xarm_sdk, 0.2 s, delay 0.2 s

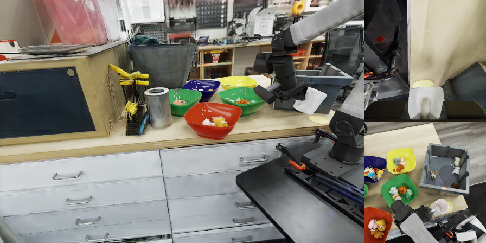R 214 -88 123, -1 -48 -88, 97 -21 11, 10. Camera -182 564 386, 82 -33 -48, -41 -91 -6
arm.set_servo_cartesian([213.9, -87.8, 123.1, 172.9, 28.1, 74.2])
arm.set_gripper_position(112)

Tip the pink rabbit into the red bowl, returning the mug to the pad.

arm.set_servo_cartesian([192.8, -140.6, 112.3, 179.8, 41.4, 83.5])
arm.set_gripper_position(0)
